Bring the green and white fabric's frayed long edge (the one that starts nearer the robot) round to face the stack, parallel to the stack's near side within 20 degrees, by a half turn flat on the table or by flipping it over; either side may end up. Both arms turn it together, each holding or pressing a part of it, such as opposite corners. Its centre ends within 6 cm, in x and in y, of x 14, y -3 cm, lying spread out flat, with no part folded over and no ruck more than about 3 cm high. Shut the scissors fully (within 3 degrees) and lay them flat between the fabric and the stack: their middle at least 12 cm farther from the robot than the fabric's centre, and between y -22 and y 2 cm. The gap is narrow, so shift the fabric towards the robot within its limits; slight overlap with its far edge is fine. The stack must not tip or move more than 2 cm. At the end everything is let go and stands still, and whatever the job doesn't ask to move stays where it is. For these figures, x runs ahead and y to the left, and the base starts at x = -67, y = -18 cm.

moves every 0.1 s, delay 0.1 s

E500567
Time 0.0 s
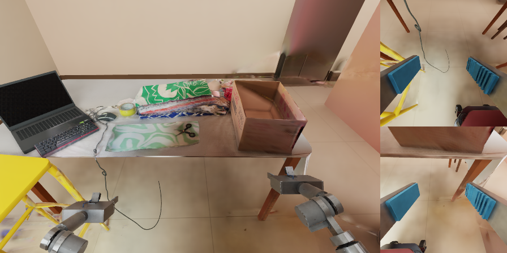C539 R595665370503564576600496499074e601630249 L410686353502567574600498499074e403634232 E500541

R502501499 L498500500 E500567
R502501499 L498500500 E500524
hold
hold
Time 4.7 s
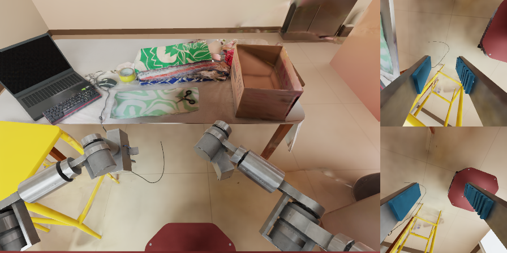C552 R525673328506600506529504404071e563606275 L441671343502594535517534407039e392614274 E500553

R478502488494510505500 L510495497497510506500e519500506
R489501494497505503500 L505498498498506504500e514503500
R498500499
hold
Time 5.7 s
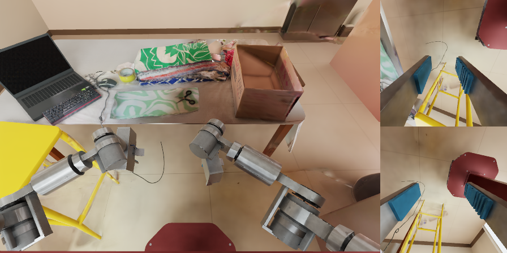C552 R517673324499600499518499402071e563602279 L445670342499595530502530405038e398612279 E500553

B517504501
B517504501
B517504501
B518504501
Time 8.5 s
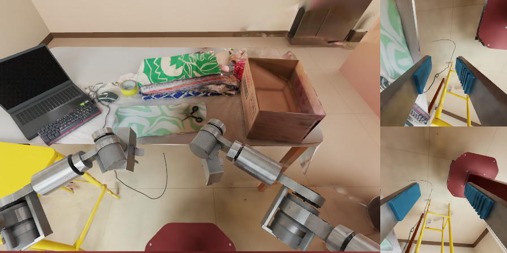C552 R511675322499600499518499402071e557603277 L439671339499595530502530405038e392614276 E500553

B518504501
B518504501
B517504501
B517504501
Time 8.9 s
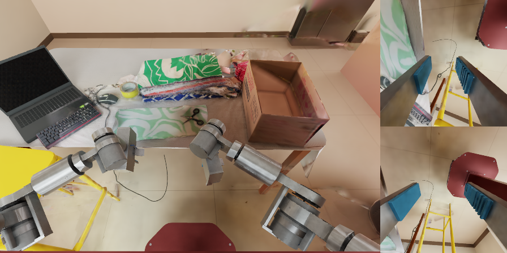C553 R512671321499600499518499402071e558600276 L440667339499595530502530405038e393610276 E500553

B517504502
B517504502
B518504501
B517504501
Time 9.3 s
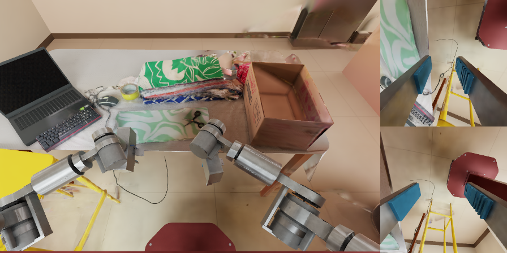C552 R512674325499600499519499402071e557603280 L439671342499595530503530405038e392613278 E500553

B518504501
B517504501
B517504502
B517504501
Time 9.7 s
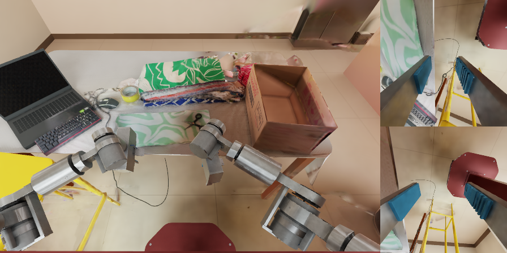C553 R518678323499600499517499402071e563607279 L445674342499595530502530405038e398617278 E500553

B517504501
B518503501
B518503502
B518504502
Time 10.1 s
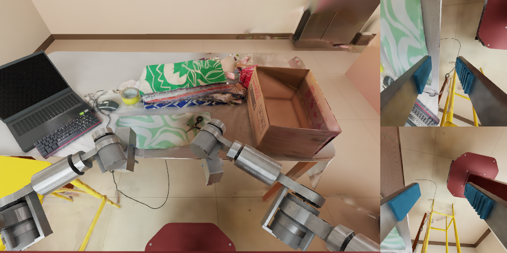C552 R515672325499600499518499402071e560601281 L442668343499595530503530405038e395611279 E500553

B517504501
B517504501
B517504501
B517504501
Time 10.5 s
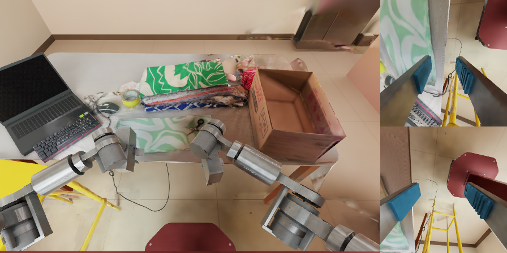C553 R515675323499600499518499402071e561603279 L442671341499595530503530405038e396613277 E500553

B518504501
B518504502
B518504502
B517504501
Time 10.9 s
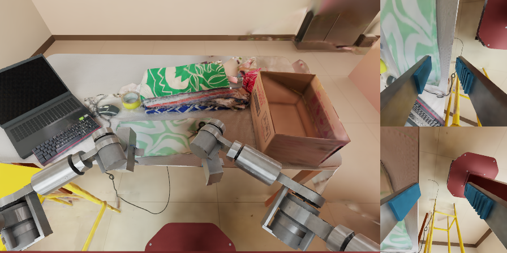C552 R514674324499600499518499402071e559603279 L441671342499595530502530405038e394613278 E500553

B517504501
B517504501
B517504501
B517504501
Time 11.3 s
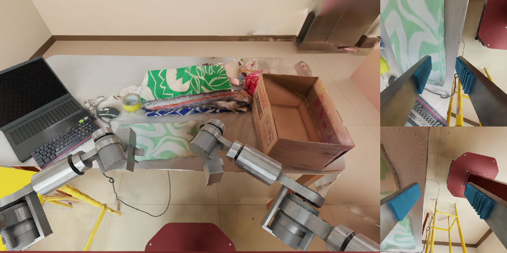C552 R516674323499600499517499401071e561603278 L443671342500595530501530405038e396613279 E500553

B517504501
B517504501
B518504502
B518504502
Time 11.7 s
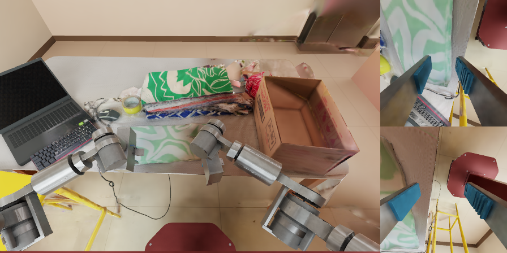C552 R513672325499600499518499402071e559601281 L440669342499595530503530405038e394611279 E500553

B518504501
B517504501
B517504501
B517504501
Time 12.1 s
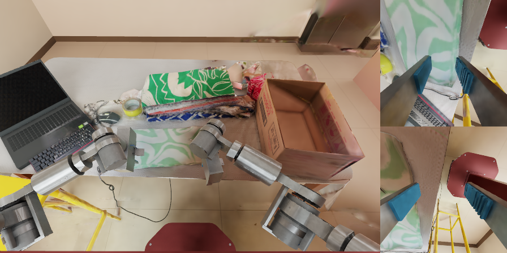C552 R516673323499600499518499402071e562602279 L443669341499595530503530405038e397612277 E500553

B517504502
B517504502
B517503501
B518503501
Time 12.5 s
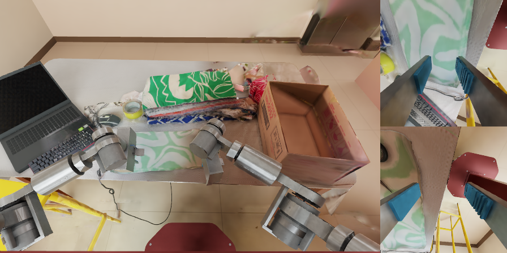C552 R519674320499600499518499402071e564603276 L446671338499595530502530405038e399613275 E500553

B518504501
B518504501
B517504501
B517504501
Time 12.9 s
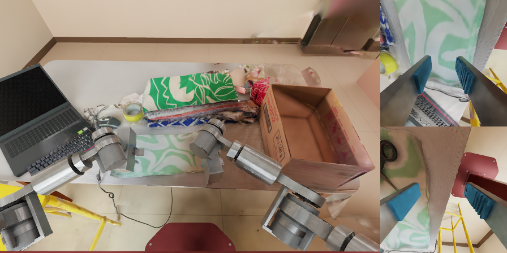C552 R510673326499600499519499402071e555602282 L437669343499595530503530405038e390612279 E500553

B517504501
B517504501
B518504502
B518504502
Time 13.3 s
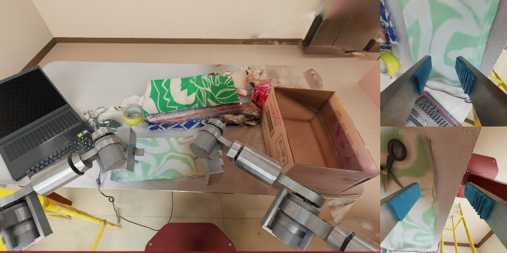C553 R514676320499600499517499401071e559605275 L441673339500595530501530405038e394615276 E500553

B518504501
B517504501
B517504501
B517504502
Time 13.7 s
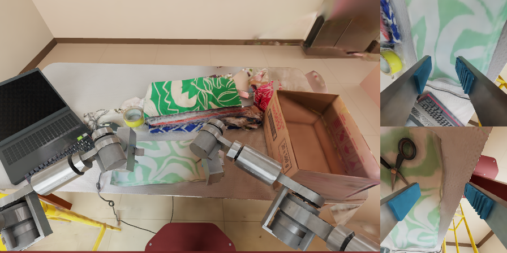C553 R512677320499600499517499402071e557606275 L439674338500595530502530405038e392616275 E500553

B517504501
B517504501
B517504501
B517504501
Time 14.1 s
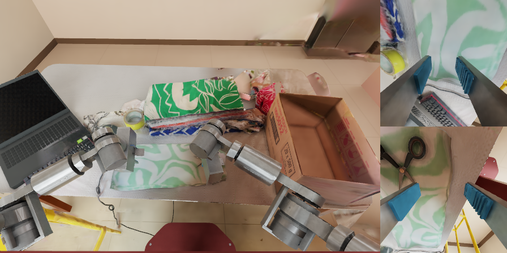C552 R516674323499600499518499402071e561603279 L443670341499595530502530405038e396613278 E500553

B518504501
B518504501
B518504502
B517504502
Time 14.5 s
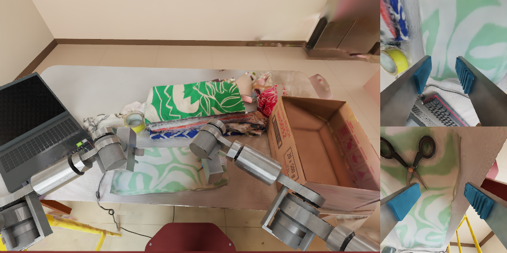C552 R514673325499600499518499402071e559602280 L441670343499595530502530405038e394612279 E500553

B517504502
B517503501
B517503501
B518504501
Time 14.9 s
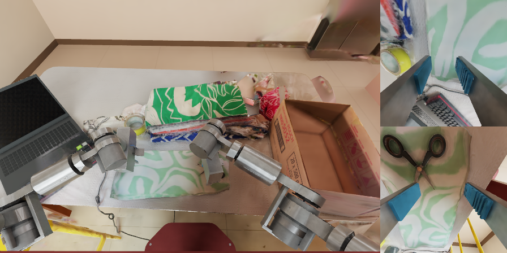C553 R521671324499600499518499402071e566599279 L448667342499595530502530405038e401610278 E500553

B518504501
B518504501
B517504501
B512503501
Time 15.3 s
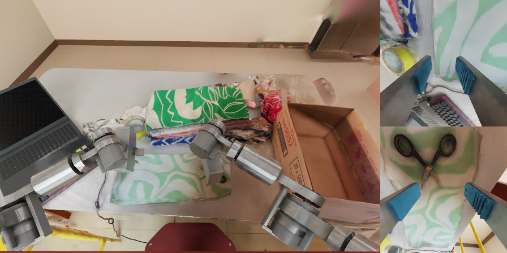C553 R518674322499600499517499402071e563603277 L445671340499595530502530405038e398613277 E500553

B507502501
hold
hold
hold
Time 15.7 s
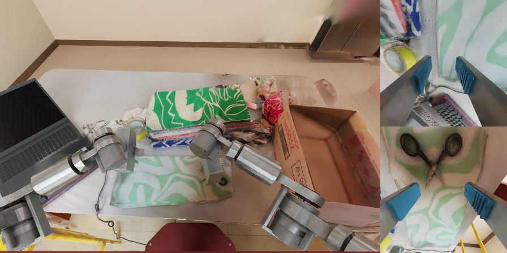C551 R515673329499600499517499401071e560601284 L442669348500595530501530405038e395612285 E500553

hold
R499502502
R499506503
R499512506500500499494
R498516508500500499494e498488509
R498516509
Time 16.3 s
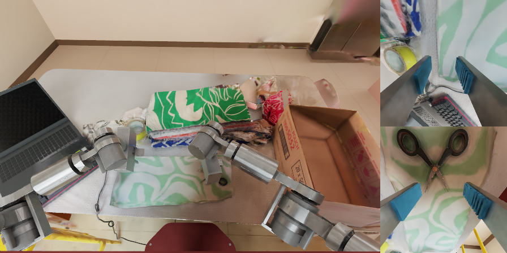C551 R515677331500600499517499402067e559599286 L442669348500595530501530405038e395612285 E500553

R499516509
R499512507
R499508505
R499503503
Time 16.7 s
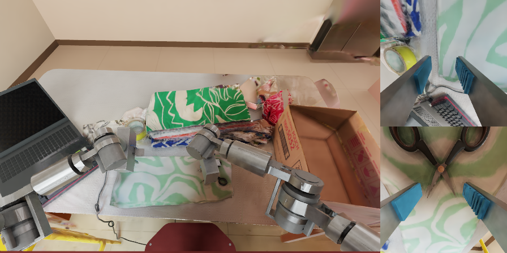C551 R514684334500600499517499402066e557594289 L442669348500595530501530405038e395612285 E500553

hold
hold
hold
hold
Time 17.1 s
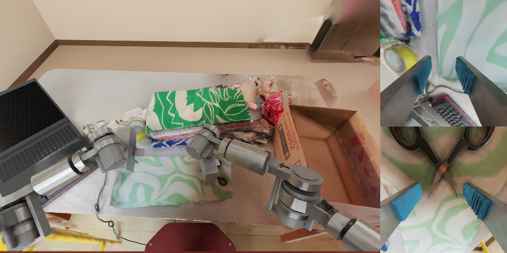C551 R514684334500600499517499402066e557592290 L442669348500595530501530405038e395612285 E500553

R500501500
R501502500
R501503500
R500504500500499500500
R500503500
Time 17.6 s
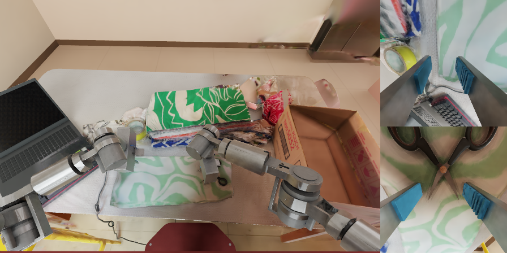C551 R514685334500600499518499402066e556592290 L442669348500595530501530405038e395612285 E500553

hold
R500502500
R500503500
R500503500
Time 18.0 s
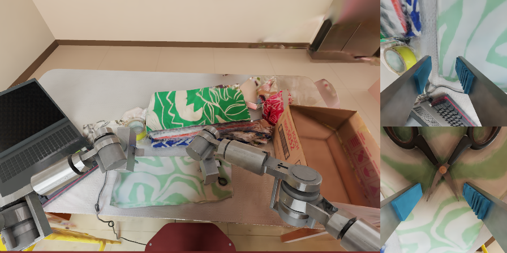C551 R514686334500600499518499402066e556591290 L442669348500595530501530405038e395612285 E500553

R500503500
R500503500
R500502500
R500501500500499501460
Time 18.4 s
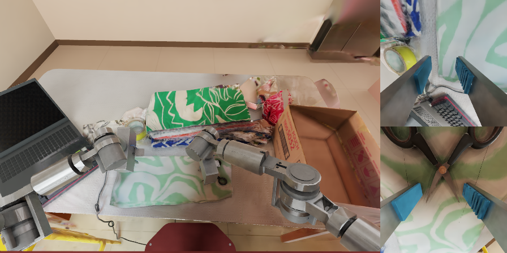C551 R514687334500600500519500402066e555590290 L442669348500595530501530405038e395612285 E500553

R500500501500499501460
R501501500500500500460e498503497
R501500499500501500469e498503496
R501500499500500500489
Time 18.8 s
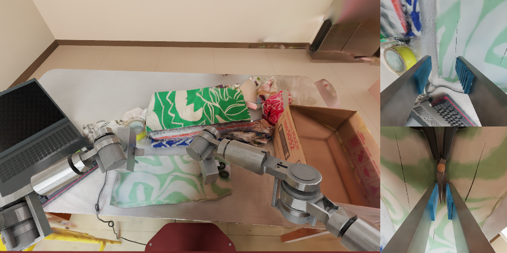C551 R514687335499600500519500402010e556591290 L442669348500595530501530405038e395612285 E500553

R501501500500500500492
R500500499500500500492
R500500499500500500492
Re497499499
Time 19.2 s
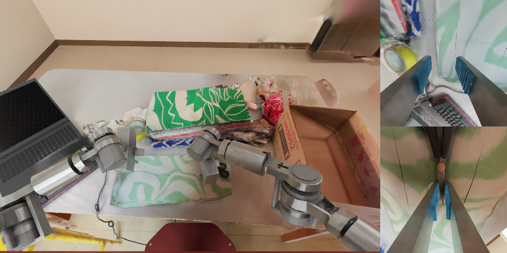C551 R514687335499600500519500402009e556591290 L442669348500595530501530405038e395612285 E500553

hold
hold
hold
R501495500
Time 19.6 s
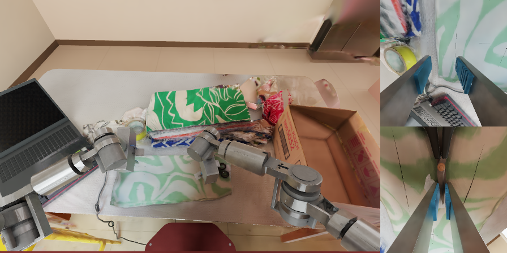C551 R514687335499600500519500402009e557592290 L442669348500595530501530405038e395612285 E500553

R501491500
R503485501
R503480501
R503484502
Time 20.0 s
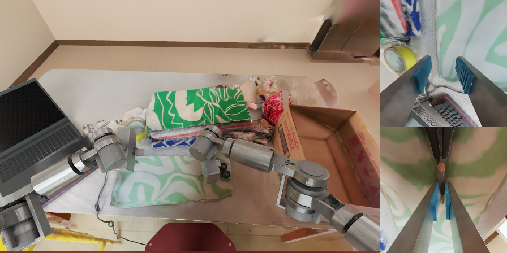C551 R515683333499600499519499402009e561591293 L442669348500595530501530405038e395612285 E500553

R502489501
R501494500
R501498501
hold
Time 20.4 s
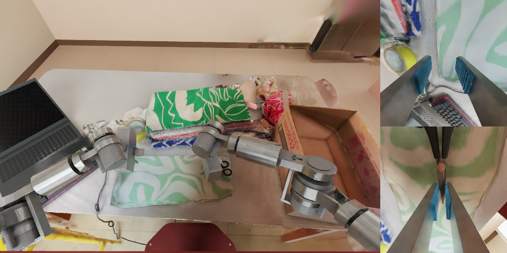C551 R516680334499600499519499402009e565590295 L442669348500595530501530405038e395612285 E500553

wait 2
R509499500
R519499501
R533500502
R543500501
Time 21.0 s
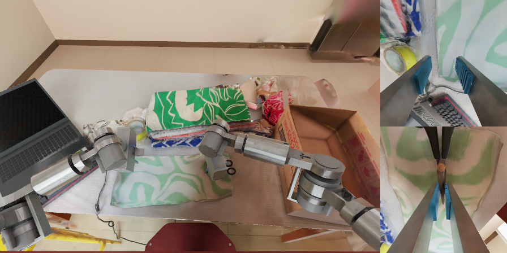C551 R521679334499600500520500402009e572592296 L442669348500595530501530405038e395612285 E500553

R552500502
R555500502e546516490
R555500502e543517485
R554501501
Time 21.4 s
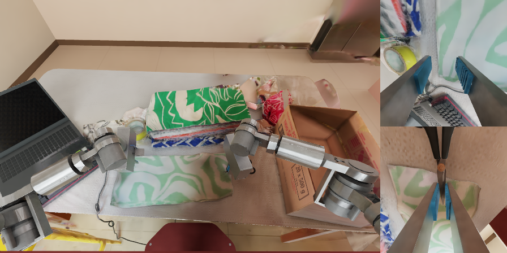C551 R543679335499600500519500402009e592596295 L442669348500595530501530405038e395612285 E500553

R548505500
R541508501
R523512501
R508514500e498509492
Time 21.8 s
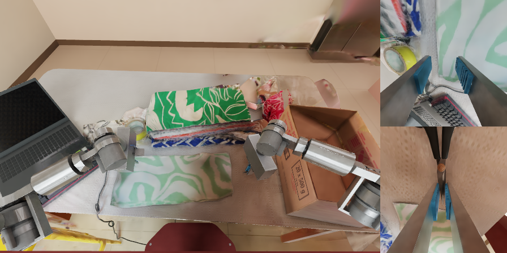C551 R562681335500600500519500402009e606599290 L442669348500595530501530405038e395612285 E500553

R502513499e494509493
R500512499
R499508500
R500504500
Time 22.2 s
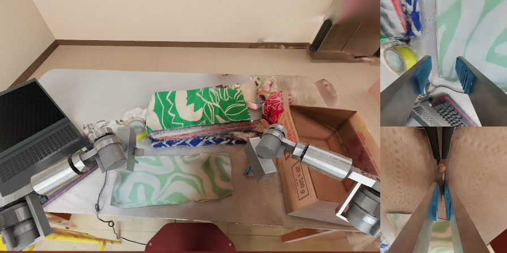C551 R563686335499600500519500402009e605601288 L442669348500595530501530405038e395612285 E500553

hold
hold
hold
hold
R500500500500500500516
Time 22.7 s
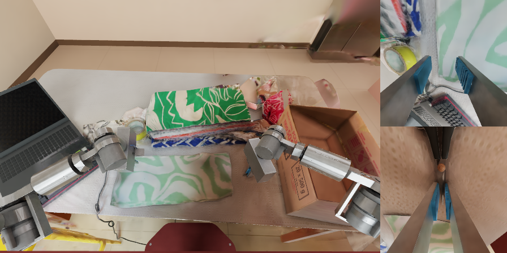C551 R563687335499600500519500402009e605602288 L442669348500595530501530405038e395612285 E500553

R500500500500500500516
R500500500500500500505
hold
hold
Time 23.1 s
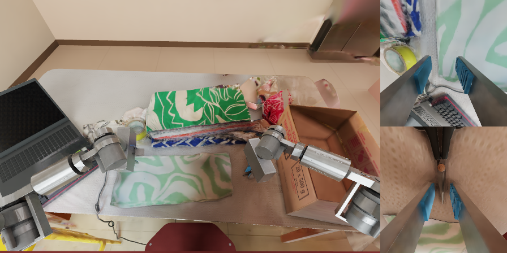C551 R563687335499600500519500402024e605602288 L442669348500595530501530405038e395612285 E500553

hold
R500496500 L500499501
R500492500
R499485500 L499500501501499500500
R500479501 L499500503e506505494
R492475505502501500500 L499500505e507505495
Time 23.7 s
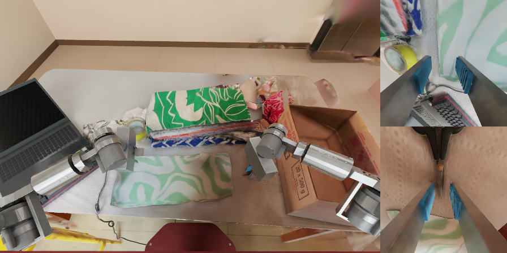C551 R563683335500600500519500402024e606601288 L442669348499595531502531405038e395612284 E500553

R484473509504502500500 L498501505
R472482515507502501500 L498501505
R462491520510503501500e472506502 L498500505500499499500
R458494521510503501506e466507501 L498500504
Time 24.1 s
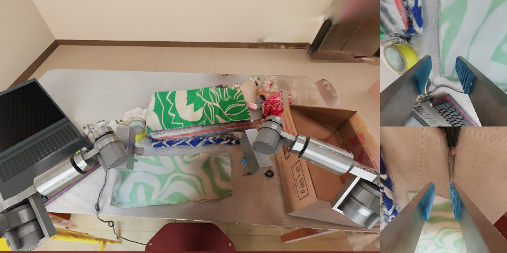C551 R553674340499600508516508402024e602599291 L441670350499595531503531405038e397613283 E500553

R458495521510503501506 L499500504501499500500
R458494521510504501505 L499500505e505502498
R458494520510504502500 L498500505
R462495519509502501500 L498500504
